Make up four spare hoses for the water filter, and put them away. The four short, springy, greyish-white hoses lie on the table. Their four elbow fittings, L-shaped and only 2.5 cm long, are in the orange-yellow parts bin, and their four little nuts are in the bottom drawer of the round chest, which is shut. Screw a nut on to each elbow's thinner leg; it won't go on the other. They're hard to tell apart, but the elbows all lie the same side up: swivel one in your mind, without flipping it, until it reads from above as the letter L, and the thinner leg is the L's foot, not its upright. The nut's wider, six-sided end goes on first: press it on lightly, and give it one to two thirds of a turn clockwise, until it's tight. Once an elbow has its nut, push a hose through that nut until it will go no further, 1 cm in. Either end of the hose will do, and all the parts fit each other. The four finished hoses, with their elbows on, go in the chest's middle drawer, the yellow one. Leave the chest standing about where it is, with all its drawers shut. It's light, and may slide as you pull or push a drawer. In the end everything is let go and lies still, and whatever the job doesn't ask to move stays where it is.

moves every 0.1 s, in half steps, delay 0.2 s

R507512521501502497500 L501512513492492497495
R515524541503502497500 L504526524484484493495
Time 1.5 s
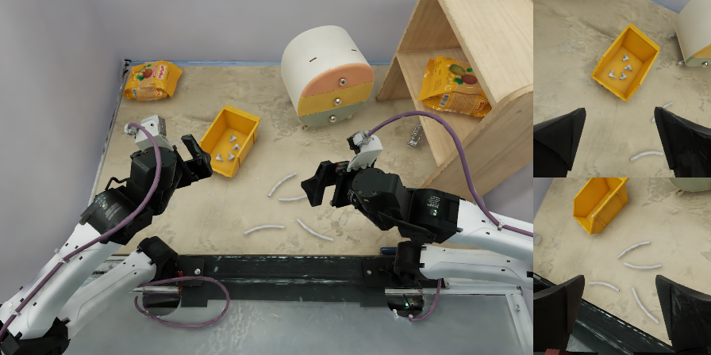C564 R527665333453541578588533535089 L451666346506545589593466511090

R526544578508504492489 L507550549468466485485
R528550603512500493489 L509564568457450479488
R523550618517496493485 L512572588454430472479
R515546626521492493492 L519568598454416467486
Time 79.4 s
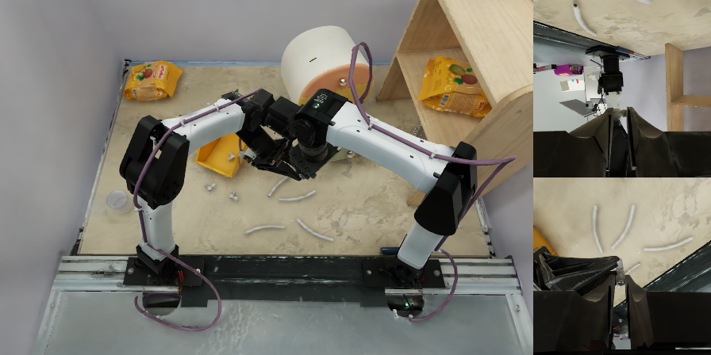C564 R520679343517596524564508424013 L518685344564567462555495583019

R499500498499518503490
R499500498499518503514
R499500498499518503513
R498502496498516501512
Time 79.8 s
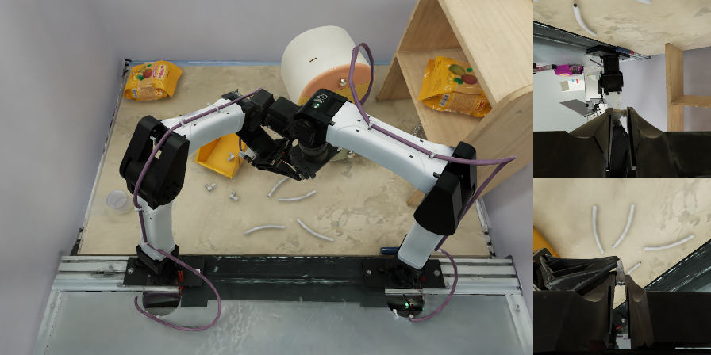C564 R520679343517596524563508422014 L518685344564567462555495583019

R498498496498512501500 L496516500502500506490
R498498496498508501500 L496516500502500506490
L496516500502500506490
R497498499 L494516500502500506490
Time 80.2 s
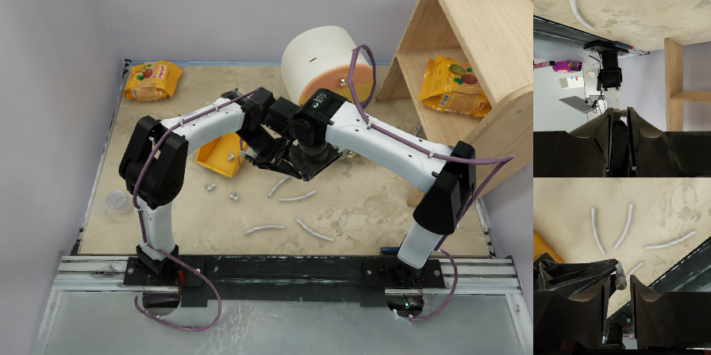C564 R520679343518596522557508418025 L518684344565565462554495584019

R497498499 L494516500502500506490
R502476499500494500500 L496516500502500506490
R506454498498488501500 L495516498
R516450507494468502500 L477520501508494518490
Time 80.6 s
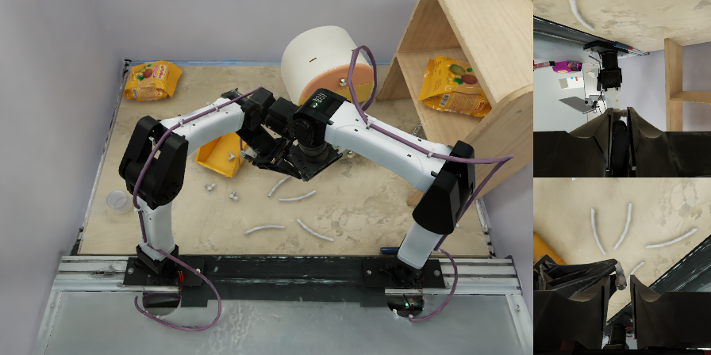C564 R520679343518596522555508417025 L518684344565565462554494584019

R523452514493448503500 L457528505511488532490
R540464524488420503500 L412548508518474560490
R554470536486398503500 L374564509524464583490
R562474550491378504500 L330580507526456600490
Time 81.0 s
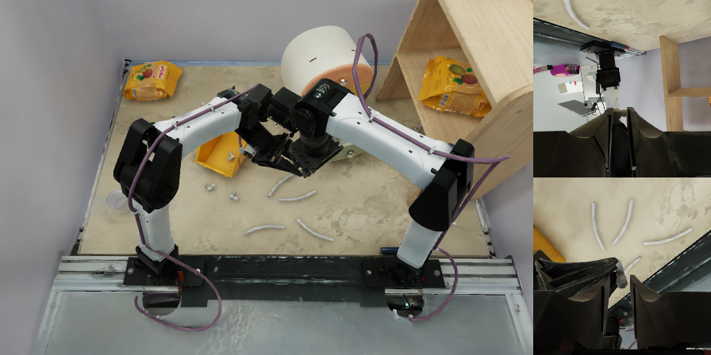C564 R521676344514598517567504426025 L517681345565570470551489585019

R555476549492364508500 L303590516528450610490
R540480549498352512500 L286610517525450613490
R532486552503348514500 L277618514521452613490
R529494559511348515500 L274616509518456607490
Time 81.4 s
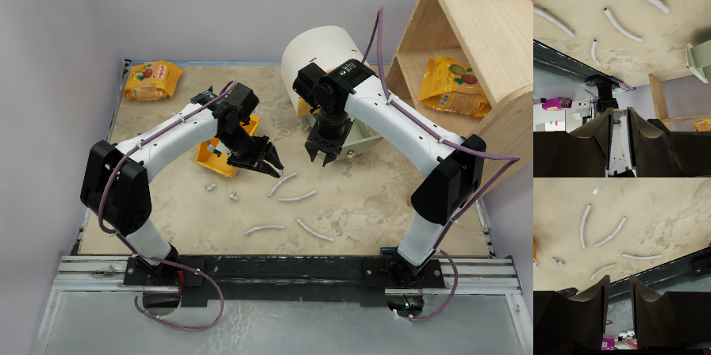C564 R531675352504599512594500466025 L497684345540591494537490592019

R526498567518348517500 L272608508518458601490
R520502574527348519500 L272598503520464596490
R516508580534350519500 L273592501519466594490
R512516586542352517500 L288586501517472588490
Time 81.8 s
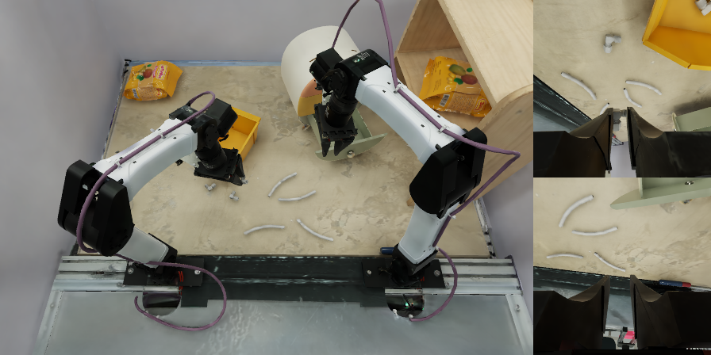C564 R537678360490599509596508528025 L470697345504600506521493598019

R508526588547354515500 L302582504515476585490
R505536591553356513500 L351582505503486570490
R499536598559358512500 L391582504490494558490
R494536602566364512500 L428568504484500545490
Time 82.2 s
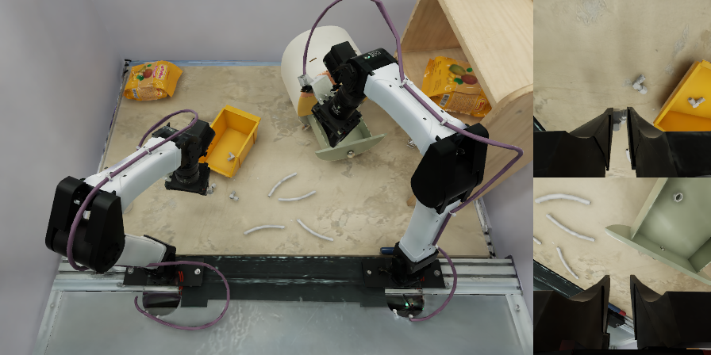C564 R541684371475596512561506579025 L447708344475596511509491599019

R489534604572368511500 L442562496484502539490
R485540595563382511500 L446540490488502533490
R481544586556396509500 L447526487491502530490
R477550564535424507500 L448522485489502531490
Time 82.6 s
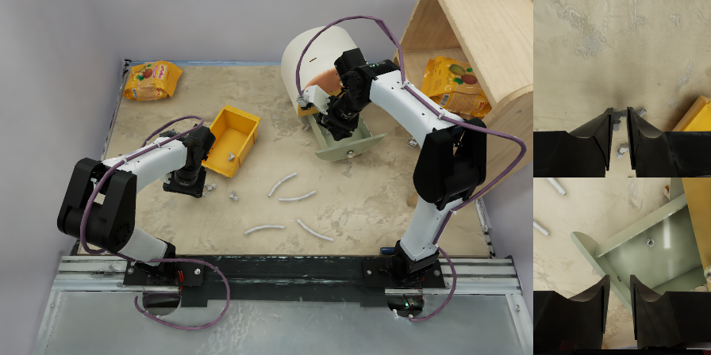C564 R544693383463592515510488599025 L444715346468594508509495599019

R477554538519446505500 L447520483489502531490
R478528520513466505500 L447520481489502531518
R483504511511478506500 L447520481489502531518
R485484506512484508500 L449518482490502528517
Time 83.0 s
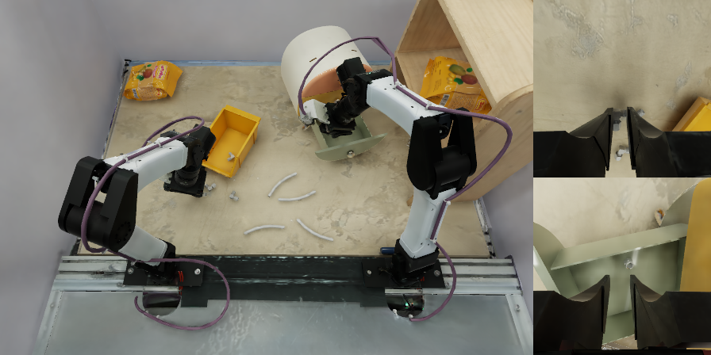C564 R543705390460591511483481597025 L444716347467594508509495599019

R485478506512486508500 L458510487492502523500
R486478503510488509500 L470500495497504519500
R488478503509488507500 L480496498499504513500
R490480502508492508500 L486496497499502509500
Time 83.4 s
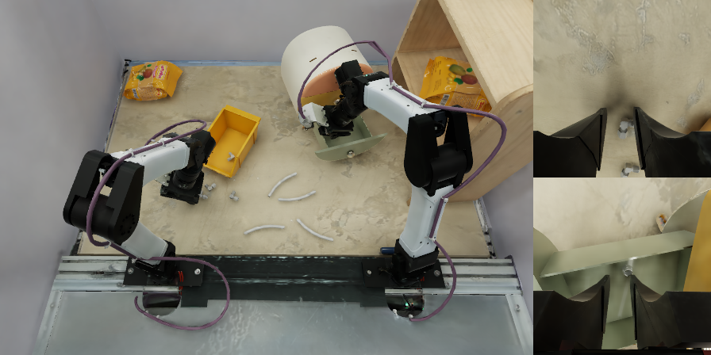C564 R542705391458590511480479596025 L439719345459591504509500600036

R494480500506494504500 L495496498
R496480502506498504500
R498480501 L503484501506500498500
R500484500 L504470505511500495500
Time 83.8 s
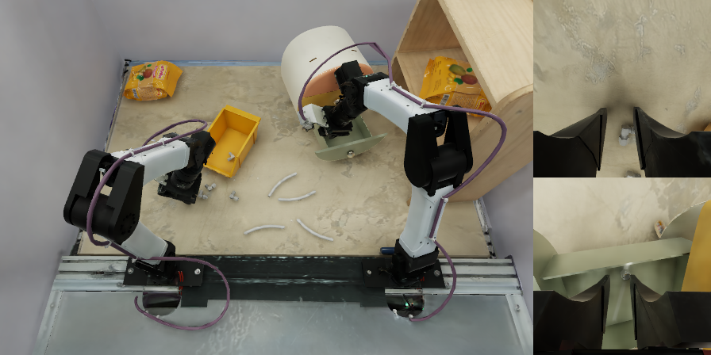C564 R541705391456589511477477595025 L437718344455589504510501599036

R501490502 L508452510517508489500
L511438515520516485500
R502506499 L515442522511540480500
R502506499 L518452527499558477500
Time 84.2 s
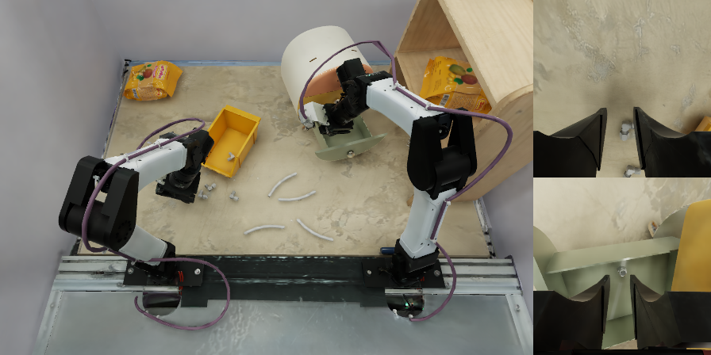C564 R541702391455588513477474594025 L437713345458590510513495599036

R502506499 L531460539491588473500
R502506499 L547456556493610466500
R502506499 L562450576502628462496
R502506499 L567448585510638461500
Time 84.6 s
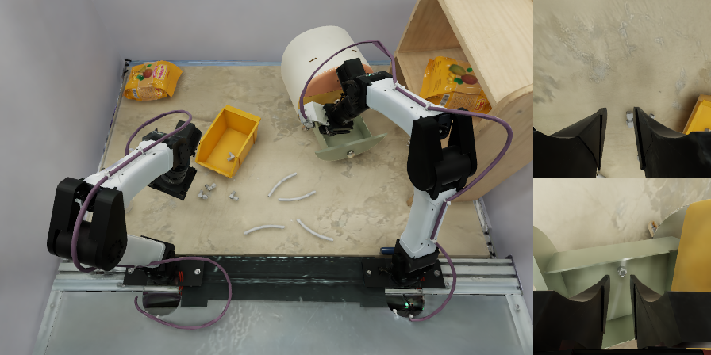C564 R541702391455588513477474594025 L437708345468594514541500591036

R502506499 L575454588519644468495
R502506499 L580462590527646471500
R502506499 L586466594538646476500
R503504501 L591468599548644476500
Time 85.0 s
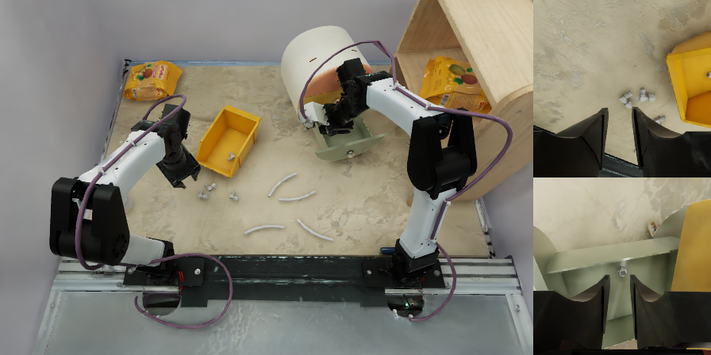C564 R541702391455588513477474594025 L443704352493597523586494551031

R503504501 L597468605559642480500
R503504501 L606468610569642483500
R500504500 L613470611576638486495
L617472610581634486495
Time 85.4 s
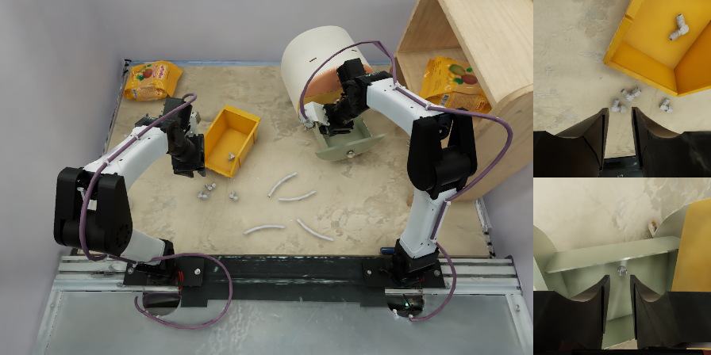C564 R541702391455588513477474594025 L450705360517593532598486489031

L608490598573616487500
L600508584562602487500
L578532563539574490500
L563542548523550488500
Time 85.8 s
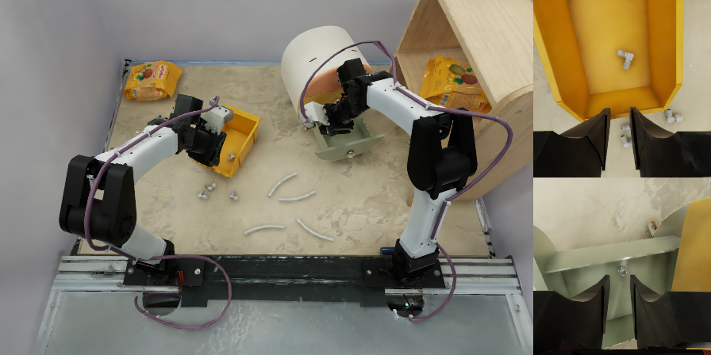C564 R541702391455588513477474594025 L461708371537584539577495437027

L549520536518530486500
L545496529517520482500
L544476527518516482500
L543472526518514480500
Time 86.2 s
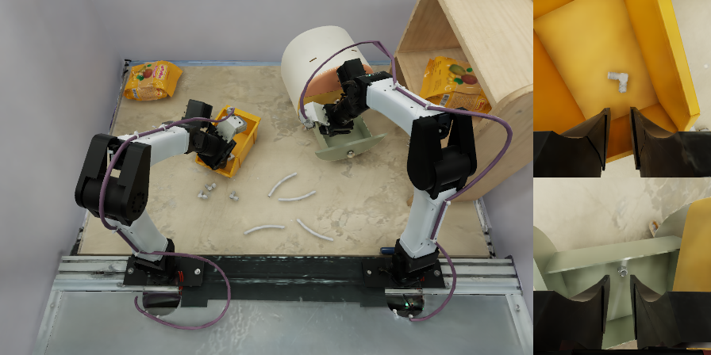C564 R541703391455588513478475594025 L463717373540585534567498425027

L542472524516512481500
L541474522514512481500
L537476517512510482500
L529480514509508485500
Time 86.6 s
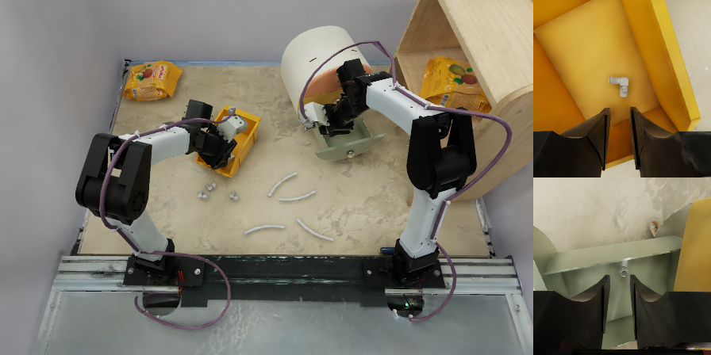C564 R541703391455588513478475594025 L465716375543583536565499424027

L520484511507506491500
L509488507504504494500
L503492503
L501494502
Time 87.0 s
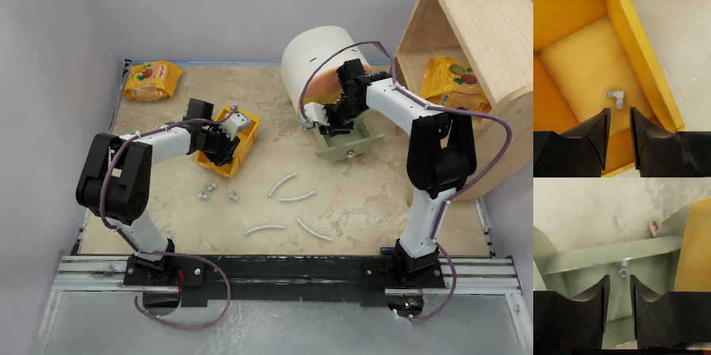C564 R541703391455588513478475594025 L468714376550579537562498421027

L496496502
L496496502
L496496502
L498496501
